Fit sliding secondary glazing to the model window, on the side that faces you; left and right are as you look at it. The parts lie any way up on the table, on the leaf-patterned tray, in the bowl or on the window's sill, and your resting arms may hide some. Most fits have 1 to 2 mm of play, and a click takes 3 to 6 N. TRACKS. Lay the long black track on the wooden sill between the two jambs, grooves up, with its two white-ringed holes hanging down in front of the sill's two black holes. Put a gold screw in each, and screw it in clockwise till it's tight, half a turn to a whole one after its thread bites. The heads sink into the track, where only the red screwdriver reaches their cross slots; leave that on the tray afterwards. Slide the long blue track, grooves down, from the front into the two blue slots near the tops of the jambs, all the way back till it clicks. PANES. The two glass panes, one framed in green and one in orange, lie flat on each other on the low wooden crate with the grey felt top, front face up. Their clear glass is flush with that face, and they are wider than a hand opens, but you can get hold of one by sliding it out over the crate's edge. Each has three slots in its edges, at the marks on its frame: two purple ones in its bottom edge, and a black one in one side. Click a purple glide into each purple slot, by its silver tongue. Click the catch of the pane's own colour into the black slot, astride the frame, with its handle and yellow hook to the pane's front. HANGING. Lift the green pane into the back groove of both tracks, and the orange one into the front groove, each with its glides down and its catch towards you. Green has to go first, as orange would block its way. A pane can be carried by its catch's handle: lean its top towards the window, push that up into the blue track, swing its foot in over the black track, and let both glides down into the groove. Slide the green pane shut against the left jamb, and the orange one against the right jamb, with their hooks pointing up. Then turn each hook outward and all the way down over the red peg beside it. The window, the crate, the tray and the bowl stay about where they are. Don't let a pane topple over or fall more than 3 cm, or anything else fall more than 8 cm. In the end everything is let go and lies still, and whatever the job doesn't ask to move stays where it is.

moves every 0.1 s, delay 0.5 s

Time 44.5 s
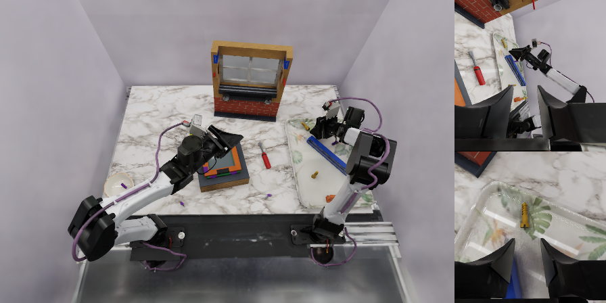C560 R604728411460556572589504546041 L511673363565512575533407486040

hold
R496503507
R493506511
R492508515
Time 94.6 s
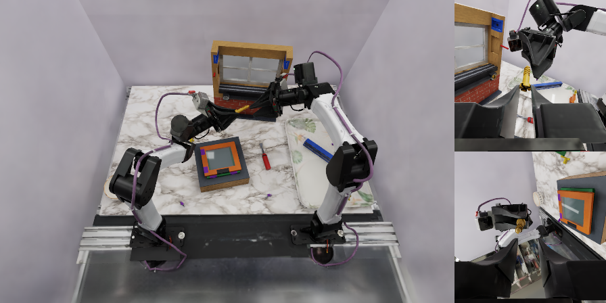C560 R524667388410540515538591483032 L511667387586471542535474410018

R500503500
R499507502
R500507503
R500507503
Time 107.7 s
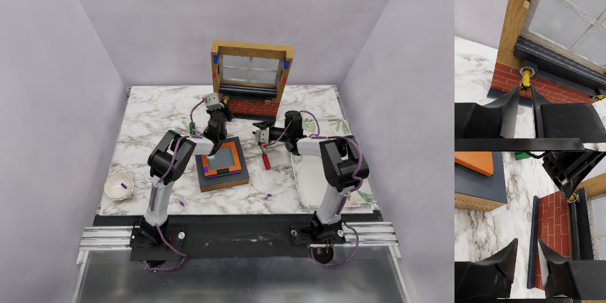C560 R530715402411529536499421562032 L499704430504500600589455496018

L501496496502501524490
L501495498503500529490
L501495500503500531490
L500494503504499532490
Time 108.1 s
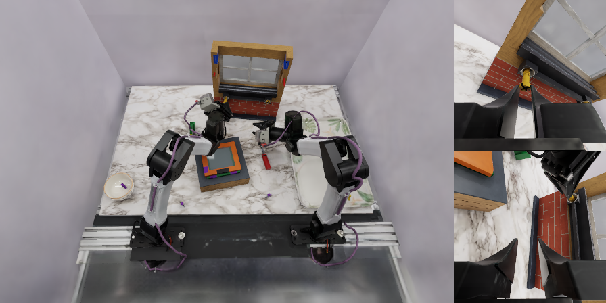C560 R530715402411529536499421562032 L499704430505501600581441497018

L500495503504499532490
L501494504504498532490
L502495506505498532490
L502495506505498532490
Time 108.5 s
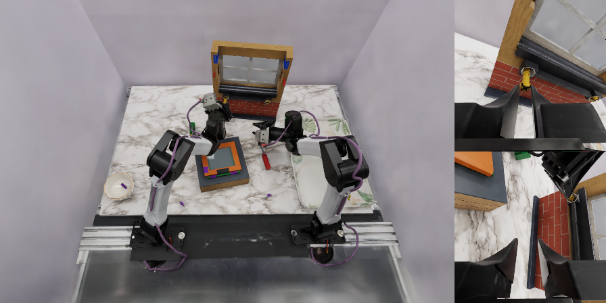C560 R530715402411529536499421562032 L499704429506500600589455495018

L502494506506498531490
L503495504505500531490
L503495504506500531490
L503495504506500530490
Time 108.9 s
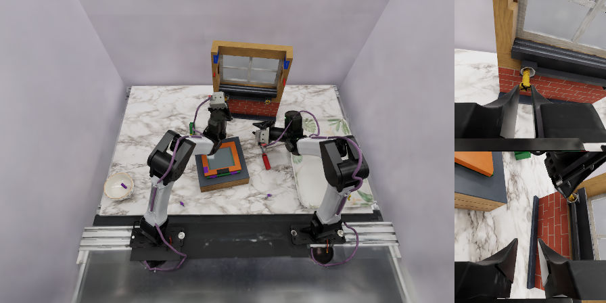C560 R530715402411529536499421562032 L499704430507500600598481493018

L503495504506500530490
L503495504506499530490
L502495503506499530490
L502496503506499530490
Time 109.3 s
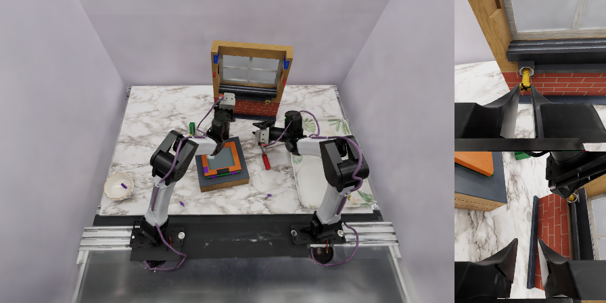C560 R530715402411529536499421562032 L499704430506500600599509494018

L502496503506500527490
L502496503505499523490
L501496504503499508490
L499496505501499494490
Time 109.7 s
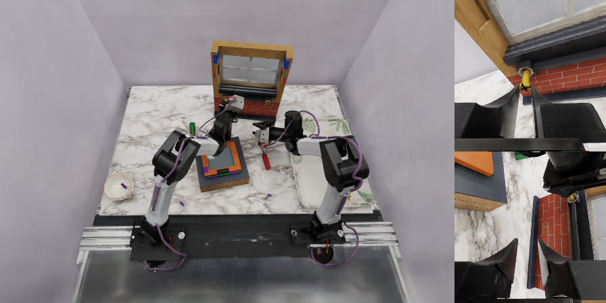C560 R530715402411529536499421562032 L500704430508498600593536494018

L499496505500499483490
L499496505499499477490
L499496505499500473490
L499496504498501471490
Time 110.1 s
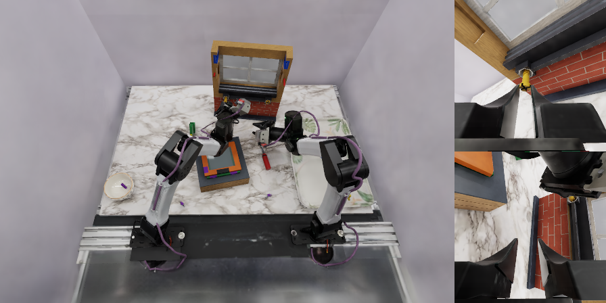C560 R530715402411529536499421562032 L500704430509497600583556494018

L498496503497501470490
L498496502497502469490
L498497500496502470490
L498497499496501470490
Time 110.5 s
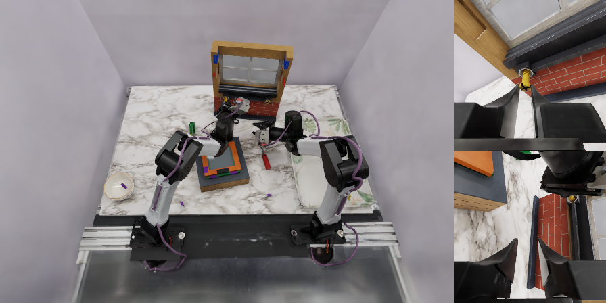C560 R530715402411529536499421562032 L500704430507496600588547496018

L498497499497501478490
L498498498498501486490
L498498498498501493490
L498498499498501497490
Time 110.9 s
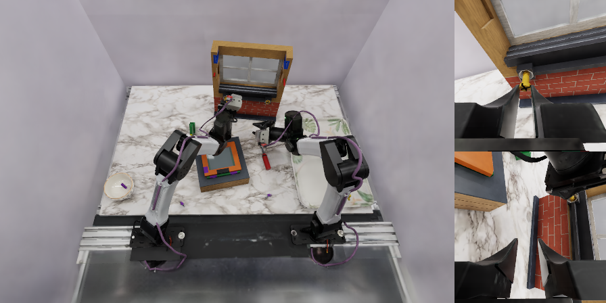C560 R530715402411529536499421562032 L500703431506496600598522495018

L500500500500500500490
L500500500500500500490
hold
hold
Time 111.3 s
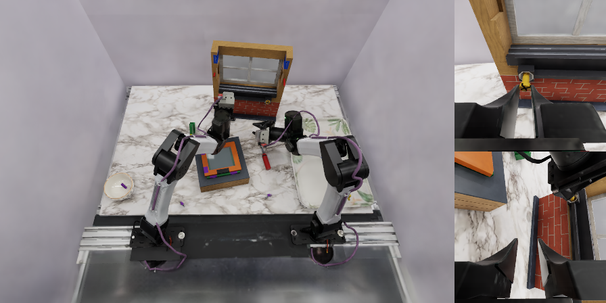C560 R530715402411529536499421562032 L500703432505497600600501495018

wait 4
L500500500499500493490
L500500502498500485490
L499500504497500478490
L499500505497501474490
L500500504496501472490
L499500504496501471490
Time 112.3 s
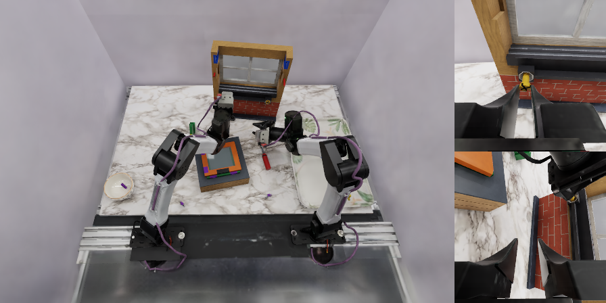C560 R530715402411529536499421562032 L500703432505497600600499495018

L499500503496501471490
L499500504496501471490
L499501503496501471490
L499501503495501471490
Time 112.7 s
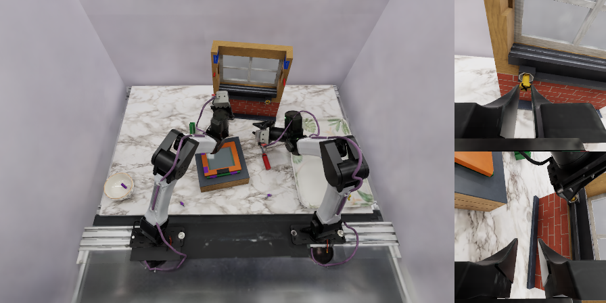C560 R530715402411529536499421562032 L500703433504497600598480495018

L500501502497501483490
L502500502498501495490
L502500502500500509490
L502500503501500518490
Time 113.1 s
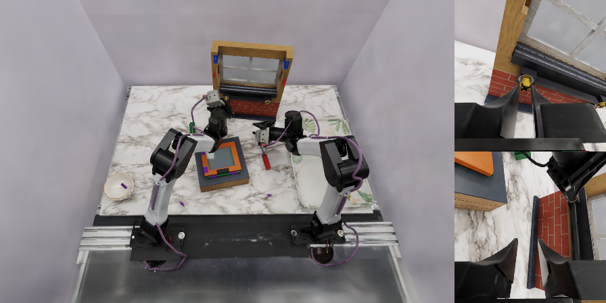C560 R530715402411529536499421562032 L500703434504498600589455495018

L503500505502500524490
L503500506502500528490
L503500507503499530490
L503500506504499531490
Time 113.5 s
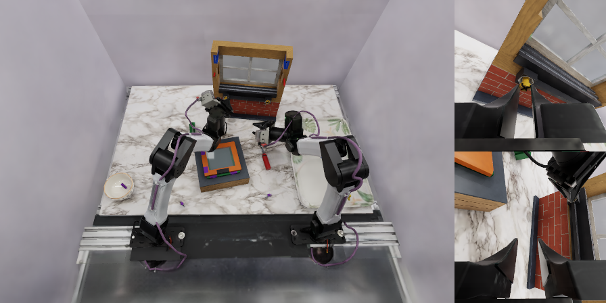C560 R530715402411529536499421562032 L500703434504500600580441496018

L502500506504499531490
L502500505504499531490
L503500505504499531490
L503500504505499531490
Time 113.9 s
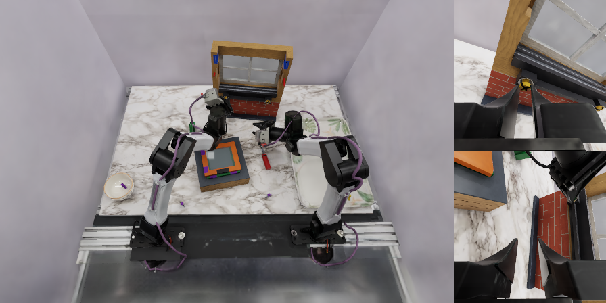C560 R530715402411529536499421562032 L500703435506500600590456495018

L503500503505499531490
L503500503505500531490
L503500502505500531490
L503500502505500531490
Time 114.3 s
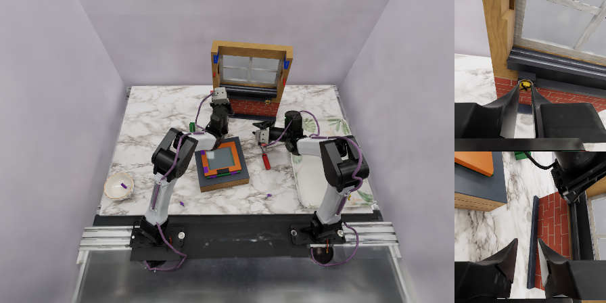C560 R530715402411529536499421562032 L500703436505499600598482495018

L503500503505500530490
L503500503505500530490
L503500504505500530490
L503500505505499531490
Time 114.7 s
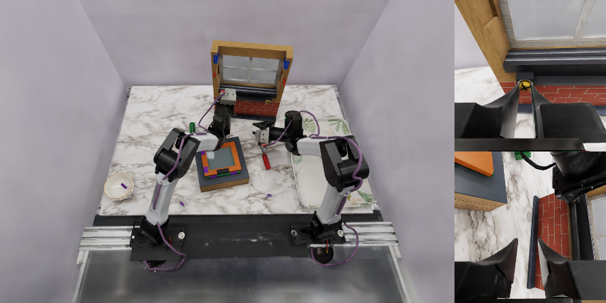C560 R530715402411529536499421562032 L500703436506497600599509495018

L503500505505500527490
L503500505504500523490
L502500504503500507490
L500500504501501494490
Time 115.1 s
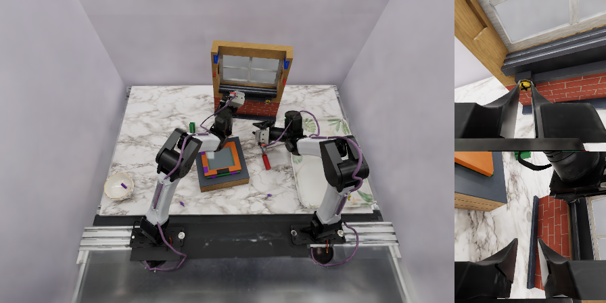C560 R530715402411529536499421562032 L501703436507496600593536495018

L500500505500501483490
L500500504499501476490
L499500503498501472490
L499499501498502469490
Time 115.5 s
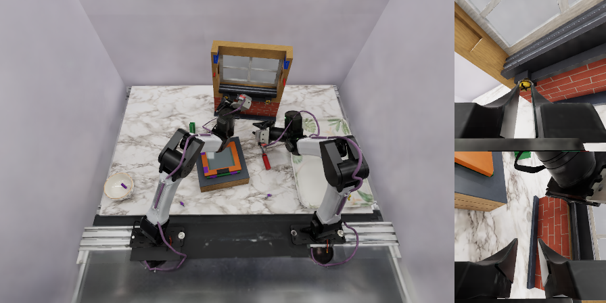C560 R530715402411529536499421562032 L501703436507495600583556496018

L499499499497503467490
L499500498497503466490
L499500497497503465490
L499500498496502466490
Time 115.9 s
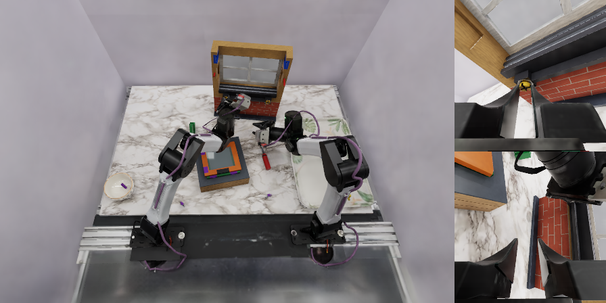C560 R530715402411529536499421562032 L501703436506495600587549497018

L499500498497502474490
L499500498498501483490
L499500498498501490490
L499500497498501495490
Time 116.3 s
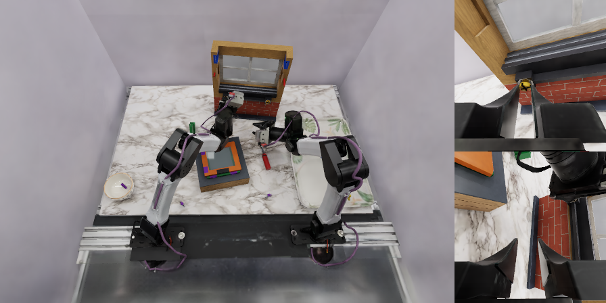C560 R530715402411529536499421562032 L500703436505495600597525496018

L500500500500500500490
L500500500500500500490
hold
hold
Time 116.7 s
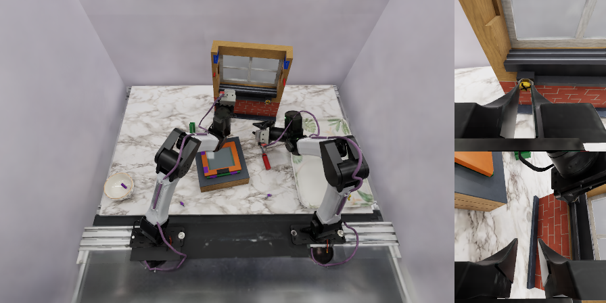C560 R530715402411529536499421562032 L500703435504496600600503496018

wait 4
R502500495495506500529 L500500500500500500514
R504501489489511500529 L500500500500500500513
R507500485484517500520 L500500500500500500512
R506497484483519500500 L504500500
R508498485482521500500 L506500493500503500500
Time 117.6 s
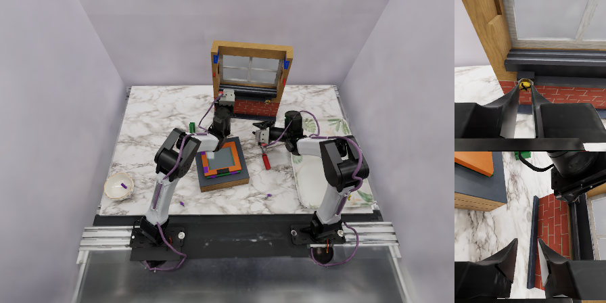C560 R530715402411529536499421562032 L500703435504496600600501496018

R511503485480523500500 L507500485500504500500
R512507486480522500500 L503500471499504500500
R512508486480521499500 L497495459499503499500
R510507488483518499500 L496483457501502497500
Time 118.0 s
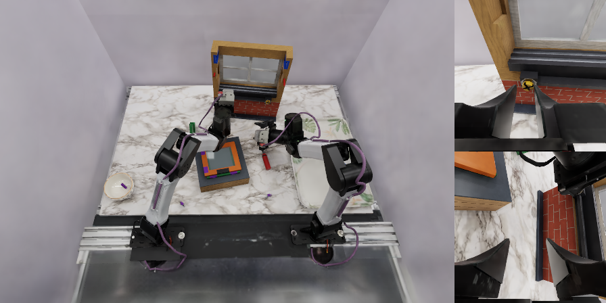C560 R531715399415534541505427569060 L499703435501496600600501499029

R510507489485517499500 L489468462501501495500
R509506489486516499500 L480466467498501495500
R508504490487515500500 L469471469494500496500
R506502492490512500500 L473482475493500498500
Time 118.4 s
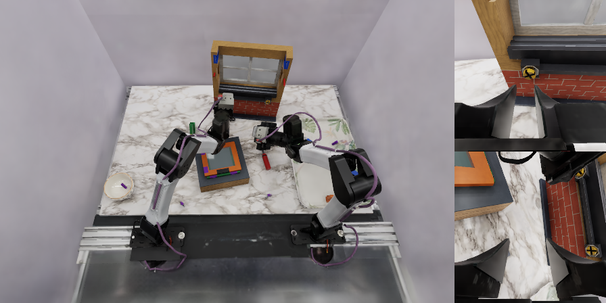C560 R533714394424541551519439577060 L497709431503501600600505497030

R506500493490512500500 L471491476490500499500
R505499493490512500500 L471500473487501501500
R505497493490513500500 L468504467484502502500
R503493496493511500500 L474501473487501501500
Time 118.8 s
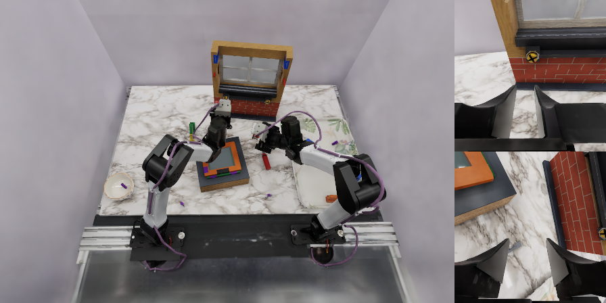C560 R535715391433550555530451582060 L495703419506504600600504494030

R503490498494512501500 L474498472488501501500
R503490497493512501500 L474502470486502501500
R503490496492513501500 L468507465483502502500
R502490498494511500500 L473505471486501502500
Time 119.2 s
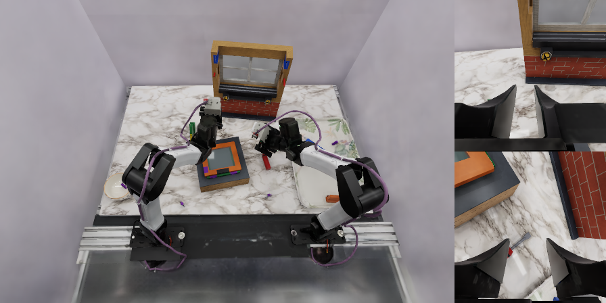C560 R538718387440558555539460583060 L486697412505511599600502494030

R502491497493511500500 L473504470486501501500
R503492496493512500500 L474509468484502502500
R504492495492513500500 L469510464482502503500
R502491497494511501500 L473508469485502502500
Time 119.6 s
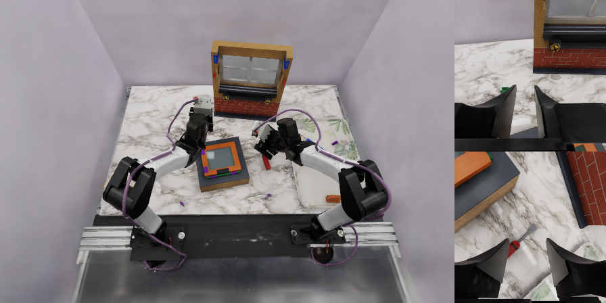C560 R540718384447564556547468582060 L478692404506520598600502493030

R503490497493511501500 L475506468485502502500
R503491496493512500500 L475506468484503502500
R503491494492513500500 L471503465483503502500
R502492496494511500500 L476497472487502501500
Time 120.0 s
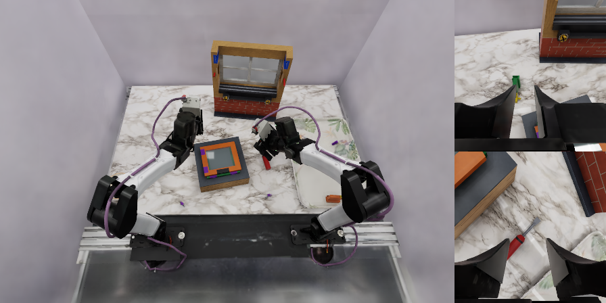C560 R541718382453570555556475579060 L469689397507529595600502492030

R503493495493511500500 L478491472488503501500
R504493495492512500500 L478492471487504502500
R504493494491513500500 L472492467485504503500
R502494496493511500500 L477493472488504503500
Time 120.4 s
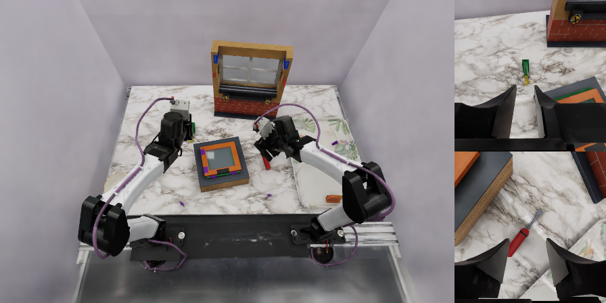C560 R542718379459575553564482575060 L460689388507542591600502492030

R502496495493510499500 L480494472489505502500
R502498495493509499500 L484497473489506502500
R502498496494509499500 L484497475489505502500
R501499498494508499500 L486494478491505502500
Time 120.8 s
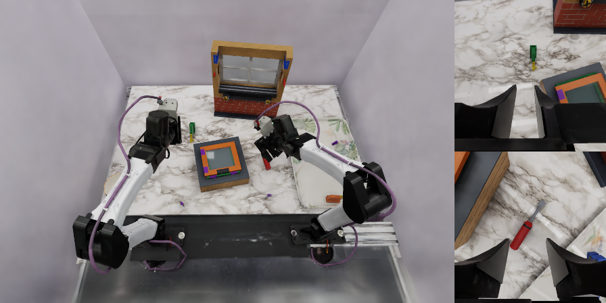C560 R544717376465579550571488569060 L451686380507552585600500492030

R501500498495507499500 L490494481493505502500
R500500500496505499500 L492495484494505502500
R499501501497504499500 L494496487495504501500
R499501502497503498500 L496496491497504501500
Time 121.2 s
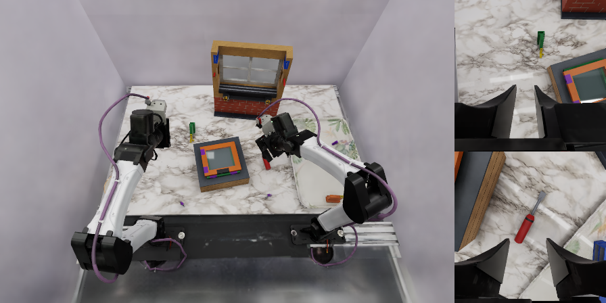C560 R545716374470583547578493562060 L443684373507560580600500492030

R500501501496505498500 L499496495499503501500
R501501500494507498500 L500496497500503501500
R503502497492509498500 L501495499501503501500
R504503496491511498500 L501495500
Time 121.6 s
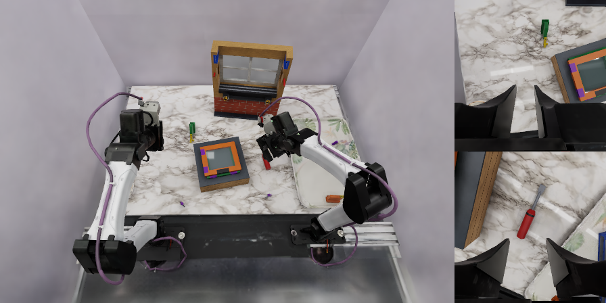C560 R546715372473585545582496558060 L439683367507566575600500490030

R503504497493509498500 L500495501
R502504500495506498500 L500495501
R501503502497503498500 L500495501
R500502504 L500496501
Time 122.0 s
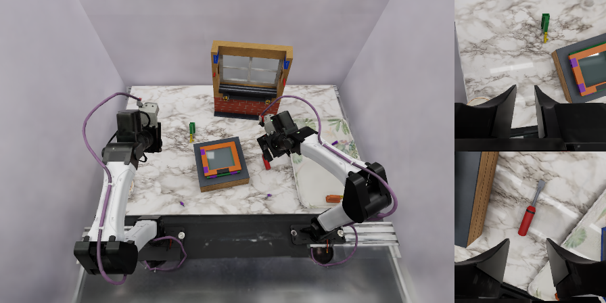C560 R547715371475587542584498554060 L438683366508568573599500489030

R500502506 L500498500
R500502506
R500502505
R500501503
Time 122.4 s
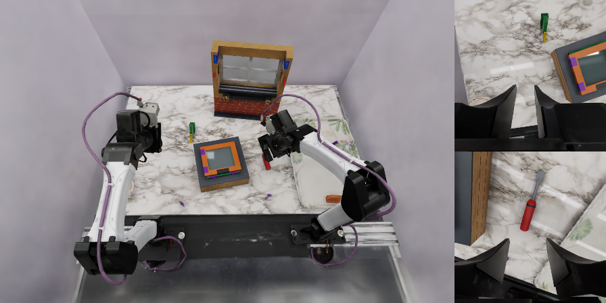C560 R548715369478590539588501548060 L439682366509567573599500488030

R500500502
hold
hold
hold
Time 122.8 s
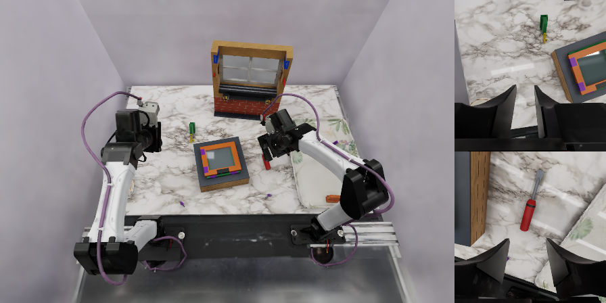C560 R548715370479590538588501547060 L439681366509567574599501487030

hold
R498506504494504498485
R497511509488509496485
R496516512482513494489
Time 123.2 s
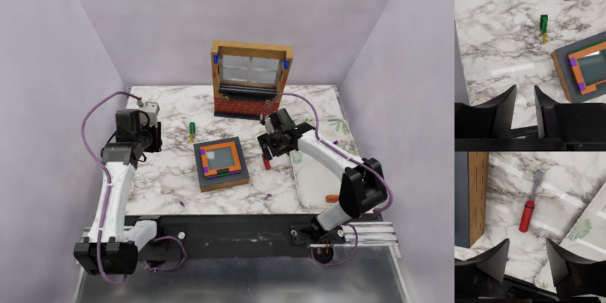C560 R548716370480590538589500547060 L439681366509567574599501487030

R498520509479515493500
R502514500483511494500
R504511496484511494500
R505508495485510494500
R504508499486510495500
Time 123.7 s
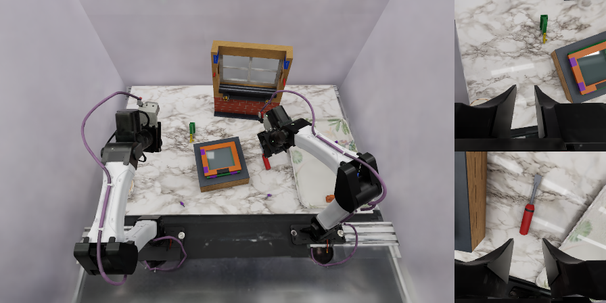C560 R546717374483593534590501543046 L439681366509567574599501487030

R505509497488508495500
R508509493488508495500
R507506493488507496500
R505505497488508496500
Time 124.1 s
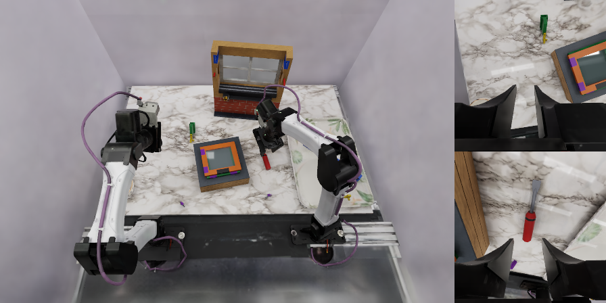C560 R544722377491598520594502534046 L439681366509567574599501487030

R505507497488508496500
R505507495488507496500
R505505491490505497500
R505501490492503498500
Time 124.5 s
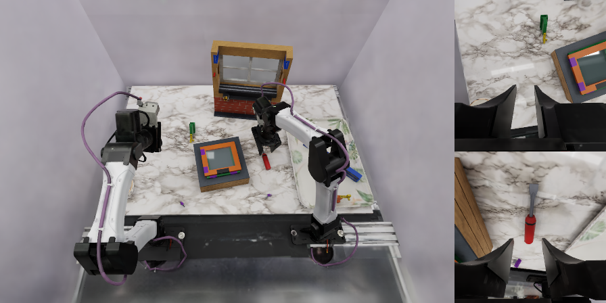C560 R543724379496599511596501527046 L439681366509567574599501487030

R505499490494502499500
R505498491495502499500
R505500492496502499500
R504501493496502499500
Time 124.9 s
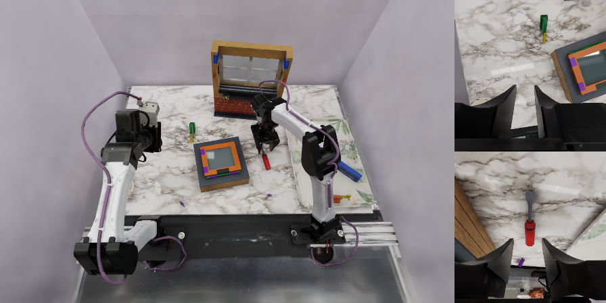C560 R543726381500600504598499521046 L439681366509567574599501487030

R504501494497501500500
R502501495
R501501496
R500501497
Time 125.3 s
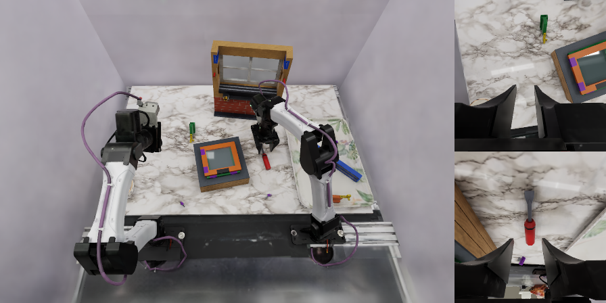C560 R543726381501600502598499519046 L439681366509567574599501487030

R500501497
R500501498
R501501498
hold
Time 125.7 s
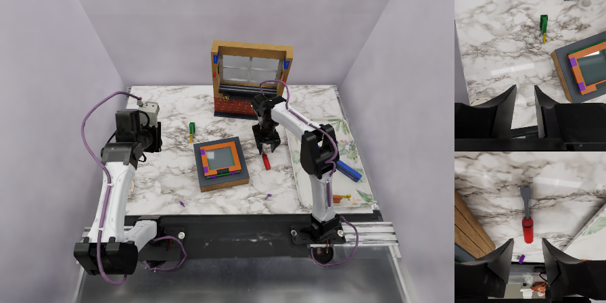C560 R544726380502600500598498518046 L439681366509567574599501487030

hold
hold
hold
hold
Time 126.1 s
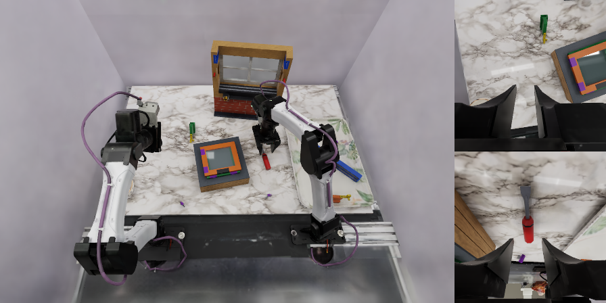C560 R544726379501600499598499518046 L439681366509567574599501487030

R499506501
R499512501
R499515500
R497515503502499500500
R496513505503499501500
R496511506503499501500
R497511506
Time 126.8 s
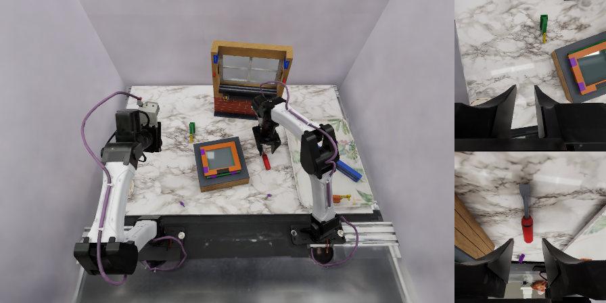C560 R545727378502600498598498518046 L439681366509567574599501487030

R497511505
R497512505
R497512504
R497509504
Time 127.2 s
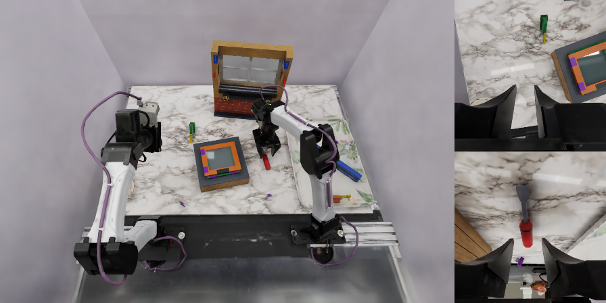C560 R545731377502600497598498518046 L439681366509567574599501487030

R497508503
R498507502
R498507502
R498506503
